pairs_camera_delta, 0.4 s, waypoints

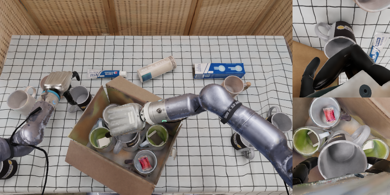R -63 105 660, 1 45 89, -98 17 -8, 79, tips -4 80 134, -11 146 143, -22 76 95, -35 84 77, -53 81 72. L -270 -24 802, 32 34 88, -2 -93 36, 90, tips -1 71 136, 9 150 139, 20 79 90, 36 82 80, 49 81 62. Camera 864, 1 -37 -93

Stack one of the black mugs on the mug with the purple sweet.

R: position x=+1 y=+4 z=+16 rotation rx=-0.1 ry=+0.0 rz=+0.1 grip=-45 thumb thumb_x=+0 thumb_y=+0 thumb_z=+0 index index_x=+0 index_y=+0 index_z=+0 | L: position x=-1 y=+8 z=+21 rotation rx=+0.0 ry=-0.1 rz=-0.1 grip=+6 thumb thumb_x=+0 thumb_y=+0 thumb_z=+0 index index_x=+0 index_y=+0 index_z=+0 middle middle_x=+0 middle_y=+0 middle_z=+0
